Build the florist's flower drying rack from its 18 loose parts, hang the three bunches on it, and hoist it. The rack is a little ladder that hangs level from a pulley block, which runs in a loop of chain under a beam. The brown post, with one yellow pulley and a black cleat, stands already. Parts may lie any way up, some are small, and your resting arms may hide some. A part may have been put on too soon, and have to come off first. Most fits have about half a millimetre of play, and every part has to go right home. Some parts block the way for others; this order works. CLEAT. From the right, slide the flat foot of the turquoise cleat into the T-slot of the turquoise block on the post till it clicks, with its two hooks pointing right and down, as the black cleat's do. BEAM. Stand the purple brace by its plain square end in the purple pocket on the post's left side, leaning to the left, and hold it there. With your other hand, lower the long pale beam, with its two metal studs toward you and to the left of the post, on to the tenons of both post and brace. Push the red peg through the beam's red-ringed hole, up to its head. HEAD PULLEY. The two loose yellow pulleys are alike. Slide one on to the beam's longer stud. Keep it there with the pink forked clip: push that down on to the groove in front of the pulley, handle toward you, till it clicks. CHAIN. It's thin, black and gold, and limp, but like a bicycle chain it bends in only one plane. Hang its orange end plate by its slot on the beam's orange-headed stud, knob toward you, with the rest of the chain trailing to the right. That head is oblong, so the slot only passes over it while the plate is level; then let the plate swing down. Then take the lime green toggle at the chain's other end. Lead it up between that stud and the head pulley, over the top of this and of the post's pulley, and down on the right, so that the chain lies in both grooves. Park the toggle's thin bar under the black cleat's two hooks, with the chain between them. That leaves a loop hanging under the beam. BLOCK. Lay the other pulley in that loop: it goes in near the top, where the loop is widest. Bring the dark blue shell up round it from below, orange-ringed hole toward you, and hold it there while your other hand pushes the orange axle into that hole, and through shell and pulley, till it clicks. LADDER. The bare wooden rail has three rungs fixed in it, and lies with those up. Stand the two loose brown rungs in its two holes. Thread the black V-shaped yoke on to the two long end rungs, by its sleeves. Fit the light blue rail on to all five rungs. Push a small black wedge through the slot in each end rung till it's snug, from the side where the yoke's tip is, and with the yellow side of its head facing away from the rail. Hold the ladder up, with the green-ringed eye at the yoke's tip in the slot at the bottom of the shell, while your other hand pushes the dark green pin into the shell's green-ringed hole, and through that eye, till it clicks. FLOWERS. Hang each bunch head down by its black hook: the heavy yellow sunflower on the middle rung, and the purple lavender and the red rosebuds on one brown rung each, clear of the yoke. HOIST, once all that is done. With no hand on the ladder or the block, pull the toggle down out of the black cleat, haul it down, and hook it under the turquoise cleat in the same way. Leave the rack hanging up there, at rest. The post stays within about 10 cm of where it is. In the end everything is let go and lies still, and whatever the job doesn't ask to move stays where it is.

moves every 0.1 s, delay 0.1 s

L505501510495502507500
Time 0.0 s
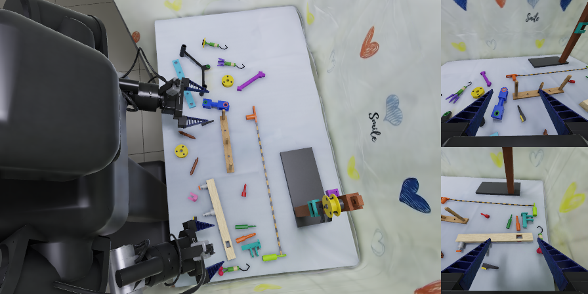C576 R501716233576561523528501404104e388649201 L493712341597524497498498400103e372652346

L510503521491504513500
L520498532489505518488
L524501536487505525488
L529498535491500526483
L531501533495496527488
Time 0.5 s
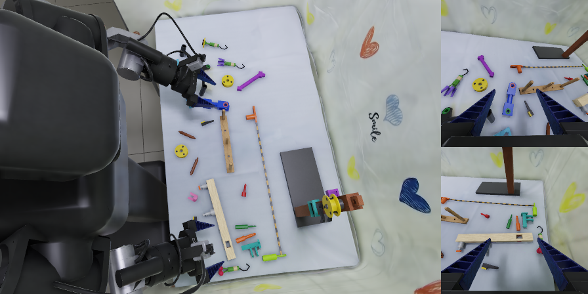C576 R501716233576561523528501404104e388649201 L499716355581556485499476403090e383650370

L534504526501488523481
L536507526508481519485
L533513514511477509481
L532517512516477499487
L522525504515479492485
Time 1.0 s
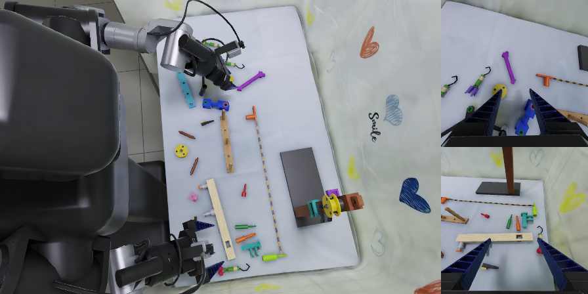C576 R501716233576561523528501404104e388649201 L515721369560578516537491407060e410666373

L518526506516481486490
L508523503511488490493
L502517500506494494500
L501508502503496496500
L500507500501498498500e503500503
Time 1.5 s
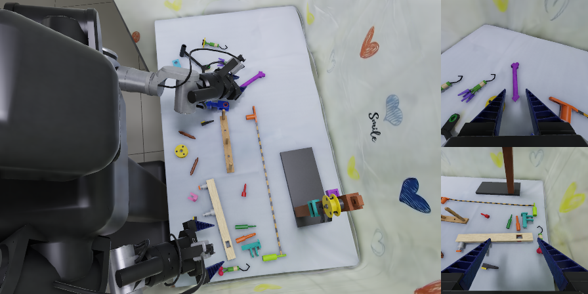C576 R501716233576561523528501404104e388649201 L522730373565560547558500419046e414678352

L500503500e503498508
hold
hold
hold
hold
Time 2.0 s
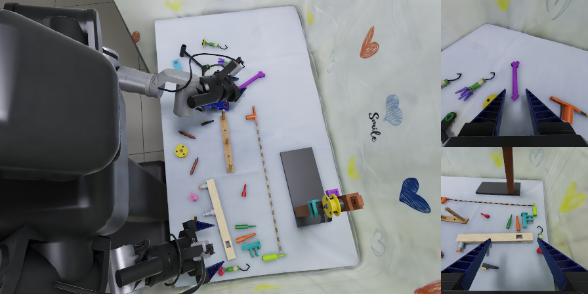C576 R501716233576561523528501404104e388649201 L522731372566559548559499419046e414677353

L503507503500500501491
L506513505500500501491
L506512505500499500495
L504510504
L504508502e507499507
L503507502e506498509
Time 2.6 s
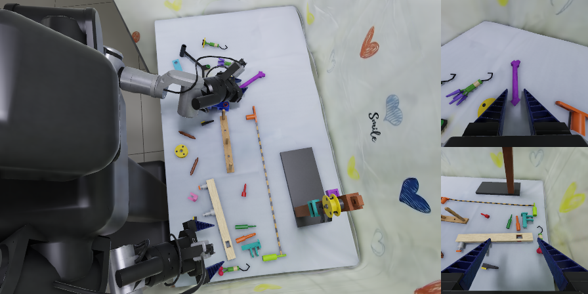C576 R501716233576561523528501404104e388649201 L525736374565559548560500420038e417678353

L503505501
L502506501
L503506502
L502506502
L502503501
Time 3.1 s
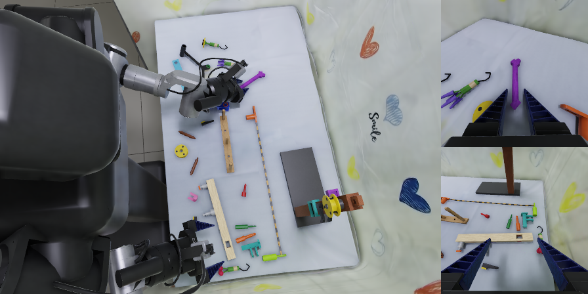C576 R501716233576561523528501404104e388649201 L526739375565559548560500420038e420678355

hold
hold
L501500500500500500463
L501500500500500500463
L500500500500500500478
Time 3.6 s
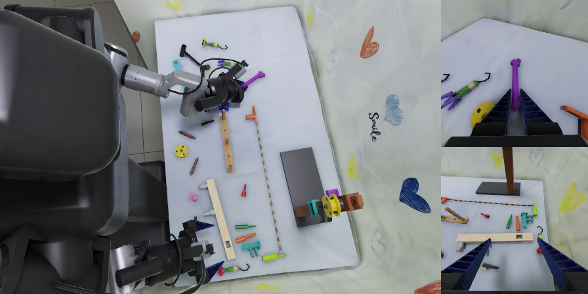C576 R501716233576561523528501404104e389650201 L526740376565559548560500420018e420678355

L500500500500500500488
L500500500500500500488
L500500500500500500488
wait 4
R504498503504501498500 L500491500
R509496506508502495500 L500483500
R513494508511502493492 L501471492504503499490
R516493511514503493492 L501463484507507499490
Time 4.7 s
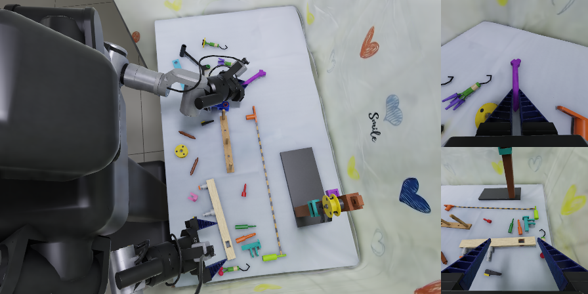C576 R504715235580554526526508404102e390650199 L527735375565558549559502419013e420677356

R518490513516502494490 L504460470512511497490
R518488515517501494494 L505459464516513496490
R519484516516500495491 L505464456516514494490
R519482518517499497493 L506463458518514491490
R521477521517498497489 L505467455519514489490
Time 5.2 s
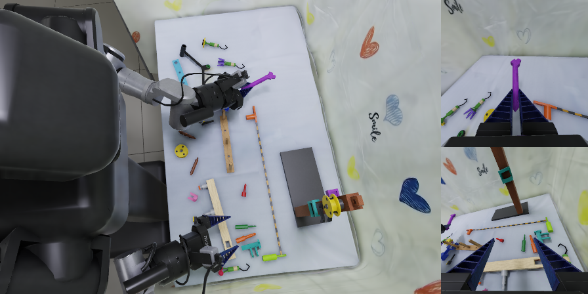C576 R512709241585538536525532408088e395653194 L529715362577541548544519412013e416677355

R520476524517497498492 L506468454520514487490
R520471528517495500488 L506473453521514486490
R520468530516494501492 L507472453522513484490
R520464535514494501488 L507473452523512483490
R518464537512494502491 L507473453523512482490
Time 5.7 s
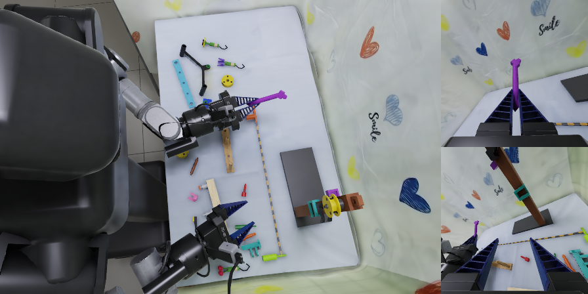C576 R524693256582522552531561427068e411660186 L533694336594495533531547417013e419678351

R516463539510494501488 L507473453523511481490
R514464540508494500492 L506471454522510479490
R511466542505494500489 L505470454521509479490
R509467544502494499493 L504470454520508480490
R507469546500494497490 L503479468513506486490
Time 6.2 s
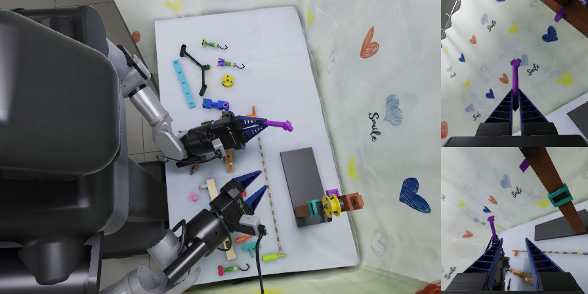C576 R531677277575516564536571439050e424671195 L535677311587451505540564435014e434680348

R505471547498494496493 L501488482507504492490
R502480534498496497494 L500494491504502496490
R500487521499498497500 L500496493e510498502
R500495511e514500496 L500498497e509498502
R500497508499499499500e515499489 L500498498
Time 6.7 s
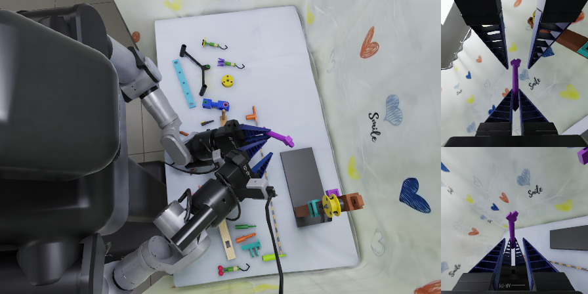C576 R533666293572515568543567440039e434678209 L536672303581442495544566439014e441679346

R499499504
hold
hold
hold
hold
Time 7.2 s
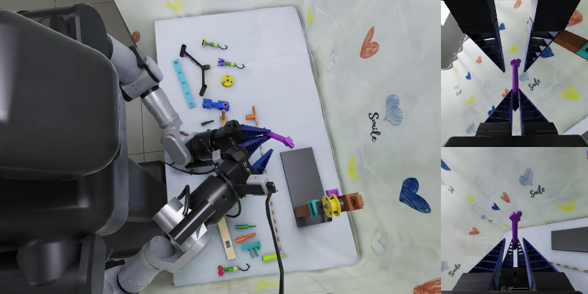C576 R533666295572514568544566439039e437678207 L536672303581442495544566439014e442679347

hold
hold
hold
hold
hold
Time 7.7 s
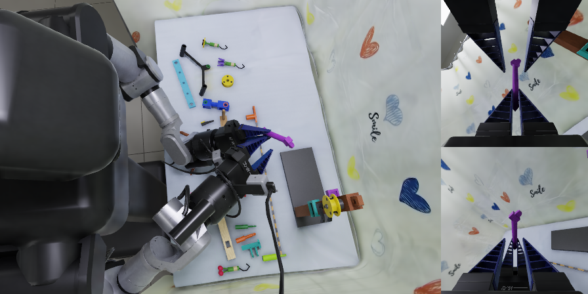C576 R533666295571515568544566439039e437678207 L536672303581442495544566439014e442679347

hold
hold
hold
hold
hold
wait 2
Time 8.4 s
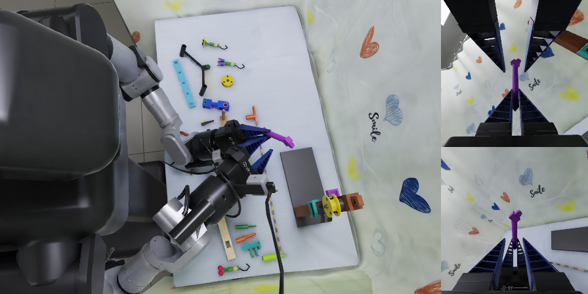C576 R533666295571515568544566439039e437678207 L536672303581442495544566439014e442679347

hold
hold
hold
hold
hold
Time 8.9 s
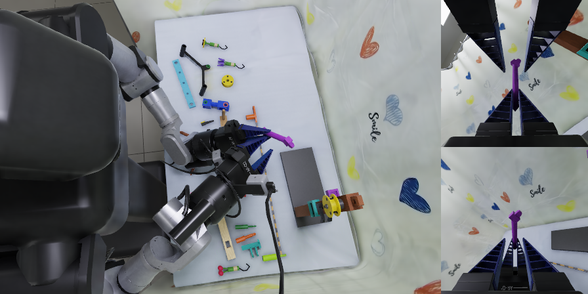C576 R533666295571515568544566439039e438678207 L536672303581442495544566439014e442679347

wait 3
R506501505500500501493
R510502508500500501493
R510501508
R506501505e512499495
R505501504501500500493e513498492
R505501505500499500493
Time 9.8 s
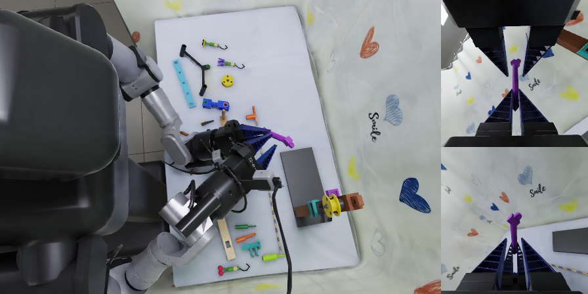C576 R536667298571515568543567440031e442678208 L536672303581442495544566439014e442679347

R506502505
R505501504
R504501504
R504500504e509498496
R505500504e511498495
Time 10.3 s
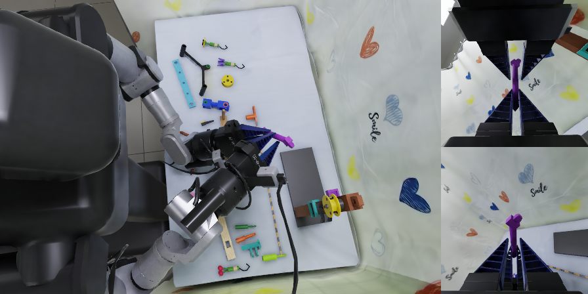C576 R539667299571516569543567440027e446678208 L536672303581442495544566439014e442679347

R503500503
R502500502
hold
R501500500501500500473
R500500500501500500473
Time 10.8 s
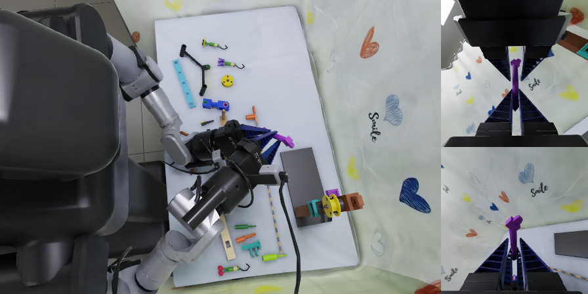C576 R540667300571515569544567440020e448678207 L536672303581442495544566439014e442679347

R500501500500500500487
R500500500500500500487
R500500500500500500487
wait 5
L500500500500500499518
L500500500500500499518
L500500500500500500513
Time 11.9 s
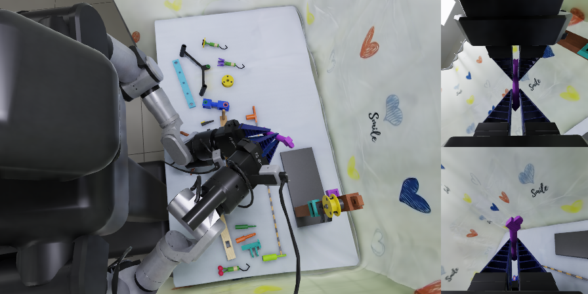C576 R540667300571515569544567440013e448678207 L536672303581441495544566439023e442679347

hold
hold
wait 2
L495504501
L491506501
L491507499
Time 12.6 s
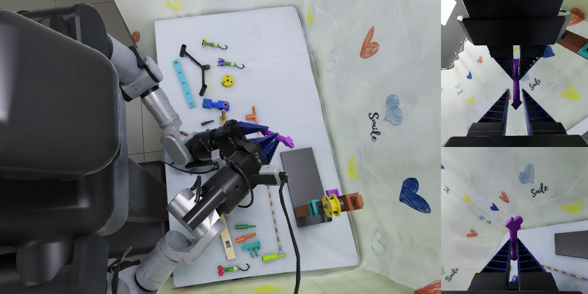C576 R540667300571515569544567440013e448678207 L535672303581441495544566439030e442679347

L493506499
L494505499
L494504499
L494504499
L494504499e503499501
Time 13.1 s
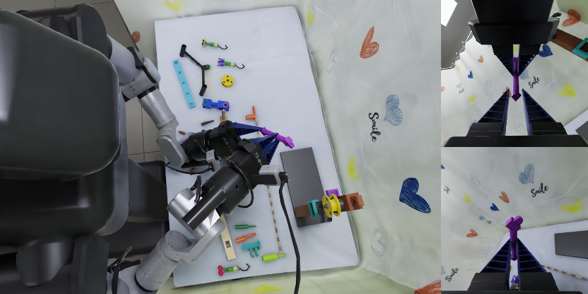C576 R540667300571515569544567440013e448678207 L531675304581441495544566439030e440679346

L496503498e505499502
L499500498
hold
hold
hold
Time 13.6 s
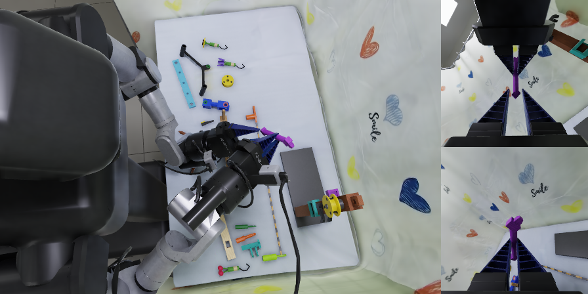C576 R540667300571515569544567440013e448678206 L530676303581441495544566439030e441679347

hold
R509503492499501494490
R518505483497503487490
R520515469490507482490 L497505495501507505500
R518519461486509478490 L493510490502513509500
R510522456482510481490 L486516486501518515505
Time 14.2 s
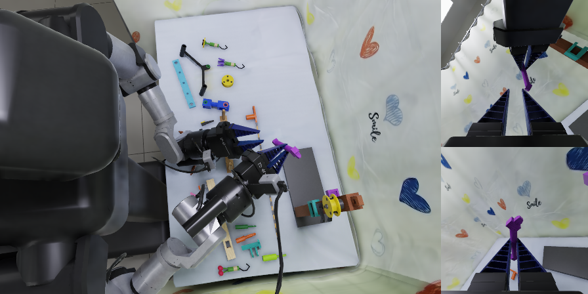C576 R546669292578504563553550431013e444677203 L529677302583445488537569438030e440678352

R505523454479511485490 L482518480501523519505
R501516454477511489490 L478520477500523521506
R499513453475511493490 L477521476499521522500
R499505453474510497490 L474524474498520524507
R499502454474510501490 L473526473498518525505
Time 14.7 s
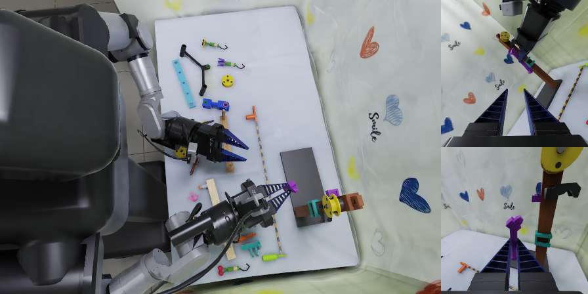C576 R548679267589509545545502411013e430675200 L520689291586479454483574434038e435669372

R500496469482507502490 L472528472496516526507
R500496484490503502490 L472530472496515526505
R501496492494501501490 L475532474496514526507
R501497494496501500490 L477534476496513527505
R501497497 L480536480496514526506
